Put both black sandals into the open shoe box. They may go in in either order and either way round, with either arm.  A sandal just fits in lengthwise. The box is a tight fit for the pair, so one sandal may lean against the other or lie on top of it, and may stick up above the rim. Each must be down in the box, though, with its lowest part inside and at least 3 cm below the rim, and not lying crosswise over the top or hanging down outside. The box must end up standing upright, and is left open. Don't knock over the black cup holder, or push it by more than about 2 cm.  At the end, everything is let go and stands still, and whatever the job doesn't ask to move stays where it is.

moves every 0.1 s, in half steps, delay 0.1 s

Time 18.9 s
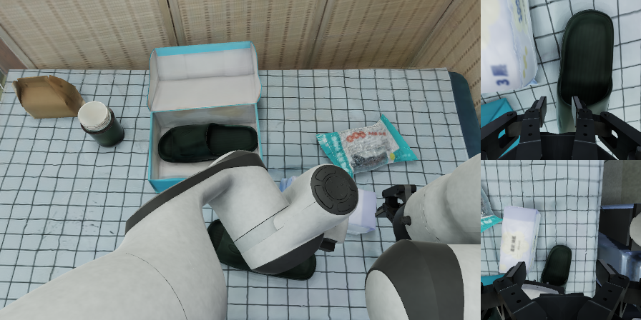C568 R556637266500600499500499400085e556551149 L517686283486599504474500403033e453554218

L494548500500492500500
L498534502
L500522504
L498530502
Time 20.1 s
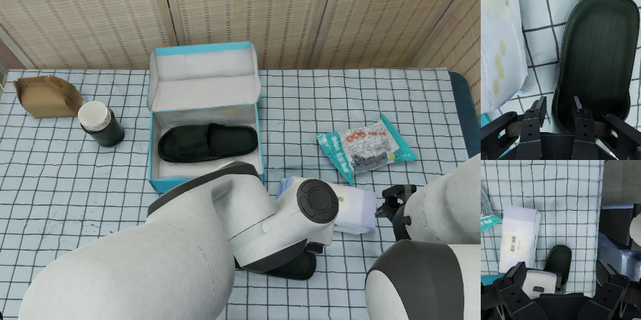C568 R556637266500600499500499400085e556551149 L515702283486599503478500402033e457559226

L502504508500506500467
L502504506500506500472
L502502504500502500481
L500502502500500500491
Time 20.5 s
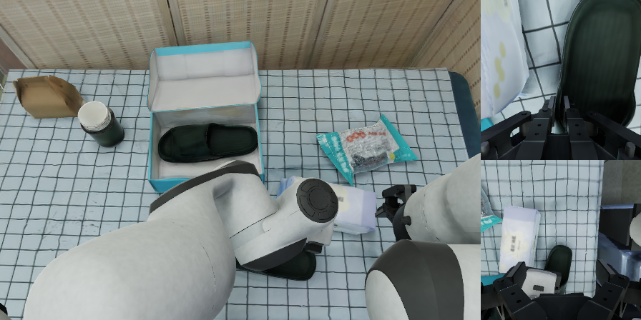C568 R556637266500600499500499400085e556551149 L515702283486599503476500403007e457560227

L500502500500500500495
L502502500500500500495
L502502498500500500495
L500466500502498498495
L498432502
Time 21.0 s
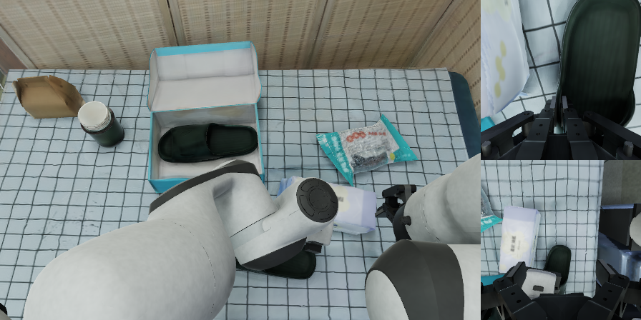C568 R556637266500600499500499400085e556551149 L515702284486599503476500403005e457559226

L488402507510494495495
L479400513514492493495
L471416520521488487495
L466422526523486485495
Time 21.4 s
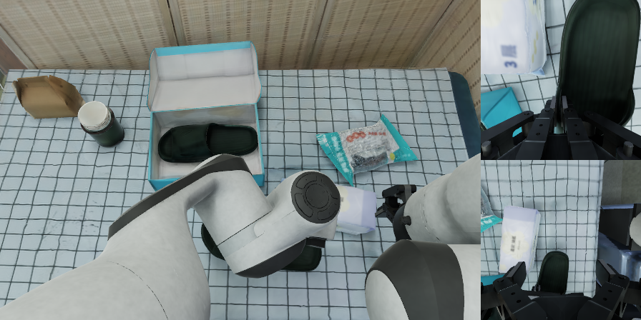C568 R556637266500600499500499400085e556551149 L513683286491599512481510402005e451551214

L458424536525486485495
L452428539525486487495
L449436549525486487495
L447442553527486488495
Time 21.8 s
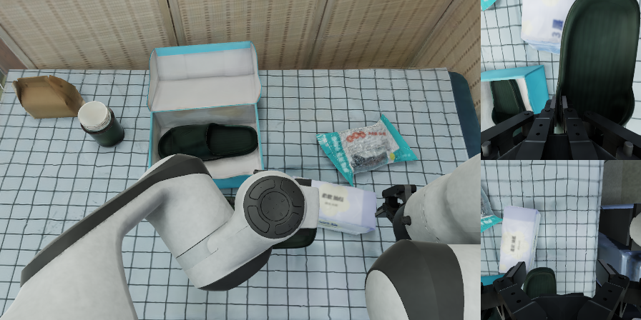C568 R556637266500600499500499400085e556551149 L505668294499596528494528404005e443546201

L466468532516494493495
L490490505
L506502494
L502496500
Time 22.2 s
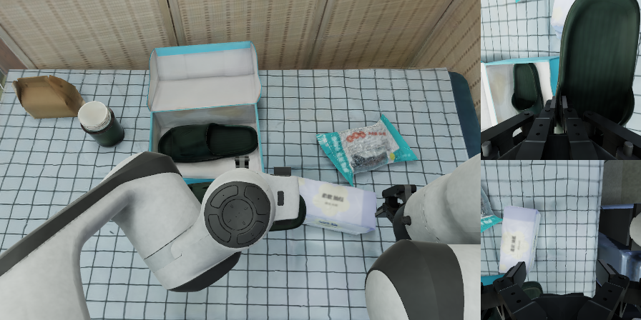C568 R556637266500600499500499400085e556551149 L499662299502593537500537407005e440545197

L496496504
hold
hold
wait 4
L487486523508494496495
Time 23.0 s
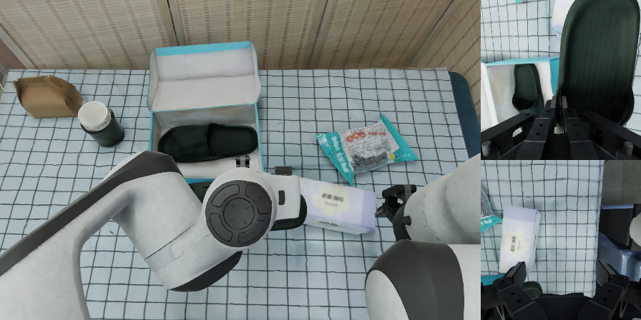C568 R556637266500600499500499400085e556551149 L499662299502593537500537407005e440545197

L475472549514490493495
L466464562521490491495
L468472558519490489495
L473476554519490489495
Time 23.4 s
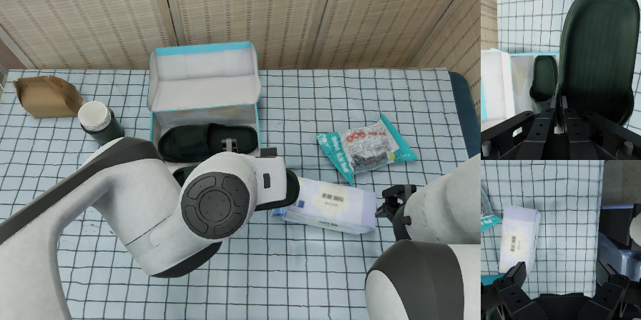C568 R556637266500600499500499400085e556551149 L494656309504588547508547412005e439545197

L470476558519490489495
L484486539512492495495
L484490539512494495495
L479488549517490491495
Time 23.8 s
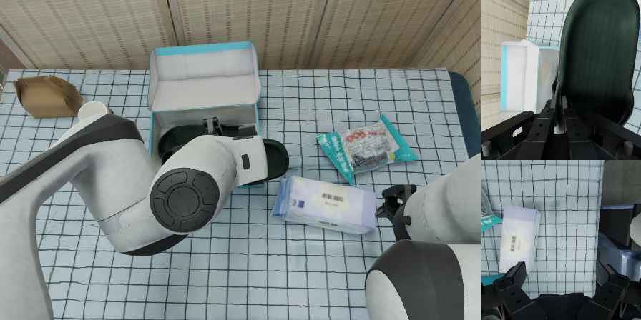C568 R556637266500600499500499400085e556551149 L488651319505582557517555418005e437545200

L466484566521490489495
L464510562517492491495
L475526555515492491495
L486524537510496495495
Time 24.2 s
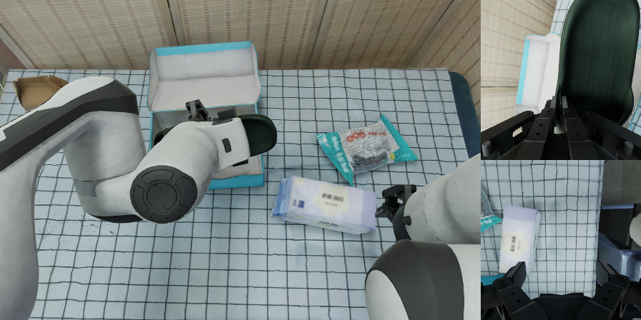C568 R556637266500600499500499400085e556551149 L481651331506574567526563427005e436547207

L489536519506500496495
L490554503
L488552501
L492552504
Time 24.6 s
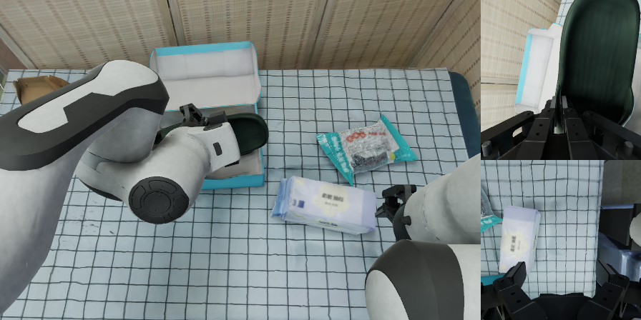C568 R556637266500600499500499400085e556551149 L478660334506572569528565430005e436550216

L490552497504500500495
L492546494
L496544496502502502495
L496534500
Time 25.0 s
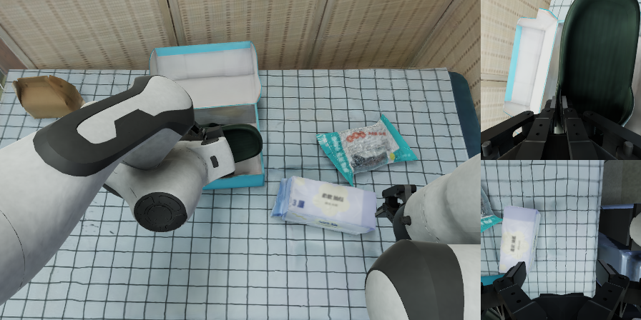C568 R556637266500600499500499400085e556551149 L476669333506571570528567431005e437553223

L490536495500500502496
L500536496500500508496
L506524498501500512496
L504528494501500512496
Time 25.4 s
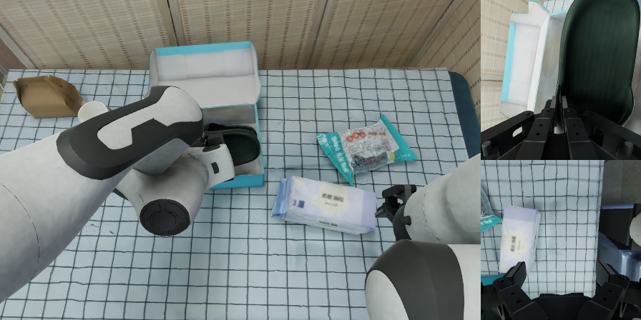C568 R556637266500600499500499400085e556551149 L475675333503570571524569431005e437554225

L500524496500500506496
L500516498500500508496
L504514500499500512496
L508518498499498514496
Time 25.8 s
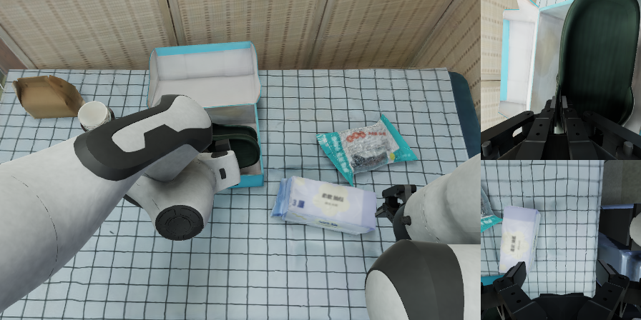C568 R556637266500600499500499400085e556551149 L475679333498570572519570432005e438555227

L510518497499500512496
L508516496499500512496
L506514498500500508496
L506508498
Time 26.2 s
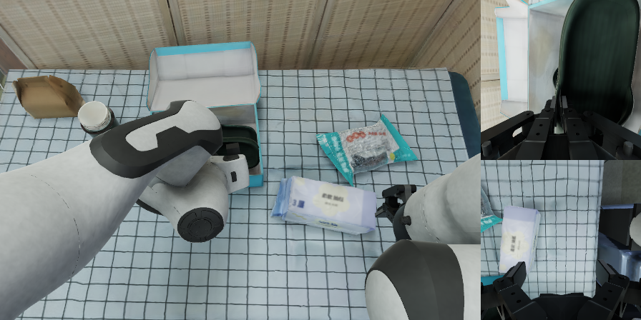C568 R556637266500600499500499400085e556551149 L477681333492569572513572432005e441556228

L502506498
L502504498
L502504498
L502504498
L502504498
L502504498
hold
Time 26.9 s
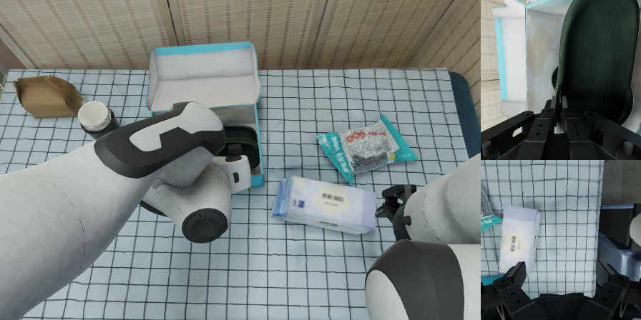C568 R556637266500600499500499400085e556551149 L477682333491569572513572432005e441556228

hold
hold
hold
L502498498500500500526
L502498498500500500526
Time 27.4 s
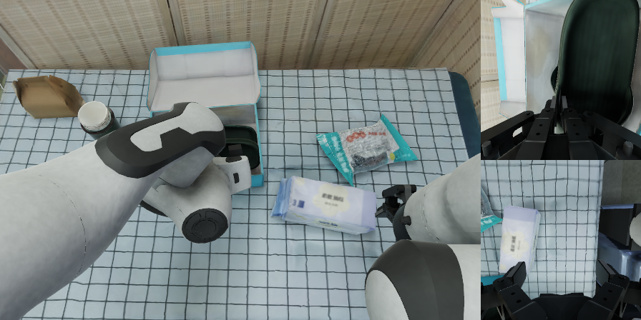C568 R556637266500600499500499400085e556551149 L477682332491569571513572432006e441556228

L501488488500500500523
L497478478500498500514
L500460462498500502505
L503450454496500502500
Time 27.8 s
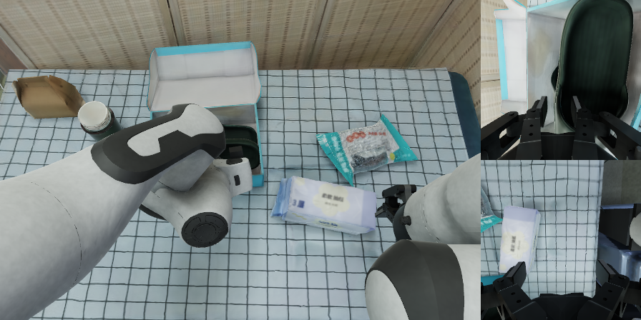C568 R556637266500600499500499400085e556551149 L478679330491570571513572432031e441554224

L503434458490500499540
L500426462484500499540
L497424478480498499540
L493450488484498499540
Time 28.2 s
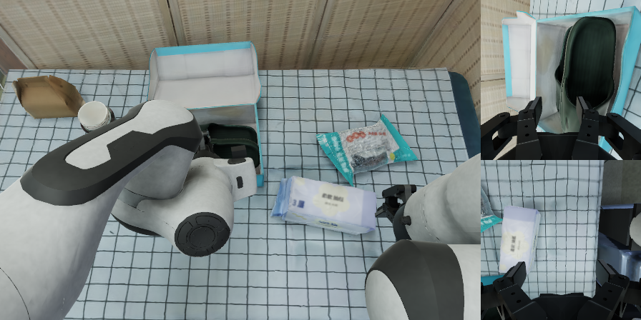C568 R556637266500600499500499400085e556551149 L479665322492575566513567427048e439548211

L496458494484500499532
L498468494486502499523
L498474494492500502513
L496496492
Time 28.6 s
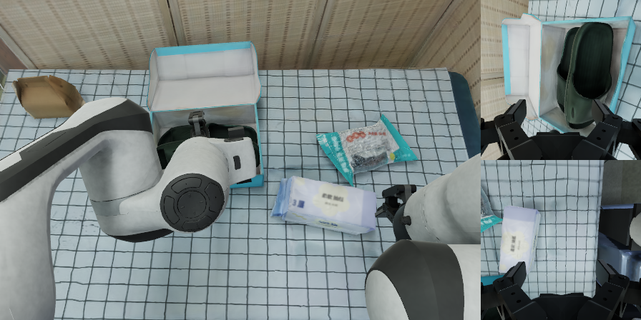C568 R556637266500600499500499400085e556551149 L479656322493580559514559421083e437546203

L500510494
hold
hold
hold
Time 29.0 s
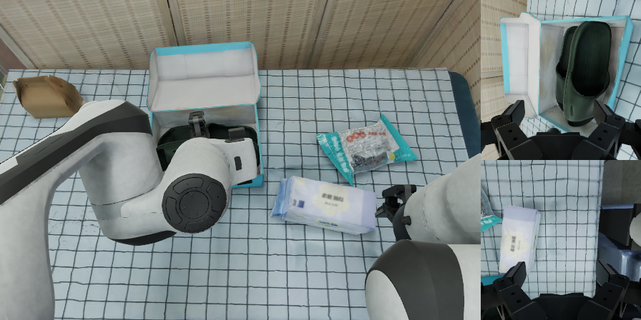C568 R556637266500600499500499400085e556551149 L479656321492581558514559420084e438545202

hold
hold
hold
hold
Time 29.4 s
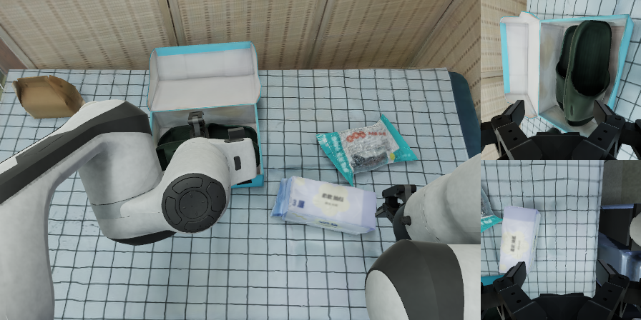C568 R556637266500600499500499400085e556551149 L479656321492581558514559420084e437545203

hold
hold
hold
hold
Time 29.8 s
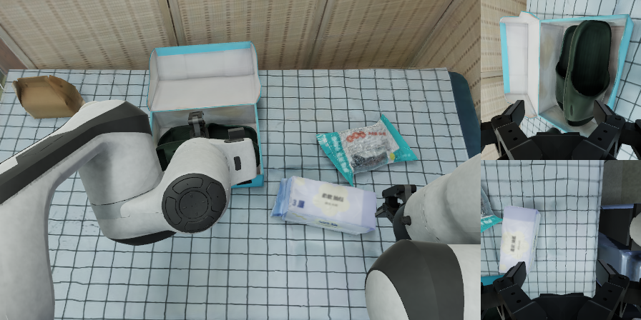C568 R556637266500600499500499400085e556551149 L479656321492581558514559420084e437545203

hold
hold
hold
hold
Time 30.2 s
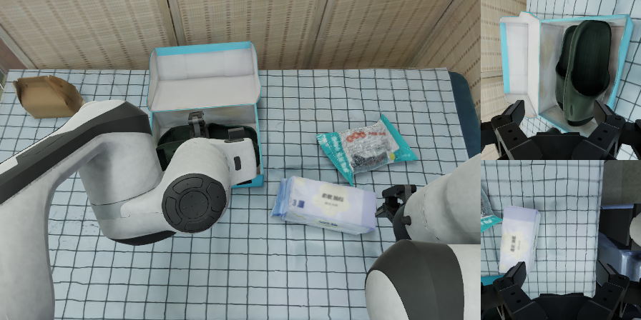C568 R556637266500600499500499400085e556551149 L479656321492581558514559420084e437545203

done
